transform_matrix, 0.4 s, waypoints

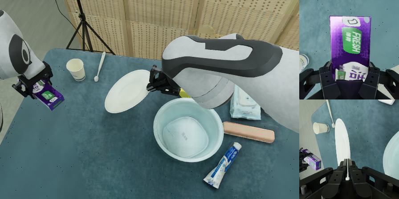R 528 86 232, 12 64 -76, -20 -73 -65, 2. L 521 500 146, 0 0 -100, -86 50 0, 58. Camera 90 34 847, 53 7 -84, 13 -99 0
right matrix: 0.972 -0.201 0.121 0.528 -0.231 -0.729 0.644 0.086 -0.041 -0.654 -0.756 0.232; gripper: 0.002
left matrix: -0.503 -0.865 -0.002 0.521 -0.865 0.503 -0.003 0.500 0.004 0.000 -1.000 0.146; gripper: 0.058

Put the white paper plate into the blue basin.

right matrix: 0.981 -0.133 0.142 0.471 -0.194 -0.673 0.714 -0.095 0.001 -0.728 -0.686 0.231; gripper: 0.000
left matrix: -0.502 -0.865 -0.002 0.521 -0.865 0.502 -0.003 0.500 0.004 0.000 -1.000 0.146; gripper: 0.018
